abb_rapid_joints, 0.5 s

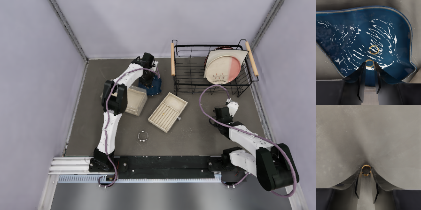R joints 13 61 17 -9 27 32, 228 -310 22, 60 -32 -73, -46 -89 0, 20. L joints -22 138 118 -49 1 0, 485 108 37, 33 -16 -93, -39 -92 2, 19. Camera -160 18 946, 48 3 -88, 0 -100 -3
T_ROB_R: MoveAbsJ [13.0,61.3,16.6,-9.1,26.9,32.1], vmax, fine, tool0;
T_ROB_R: g_MoveTo 20.0;
T_ROB_L: MoveAbsJ [-22.4,137.6,118.5,-49.3,0.8,0.2], vmax, fine, tool0;
T_ROB_L: g_MoveTo 18.8;

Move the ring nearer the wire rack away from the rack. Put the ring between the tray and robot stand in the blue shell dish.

T_ROB_R: g_MoveTo 13.5;
T_ROB_L: MoveAbsJ [-21.9,140.7,123.0,-49.5,-0.1,-0.3], vmax, fine, tool0;
T_ROB_L: g_MoveTo 12.6;
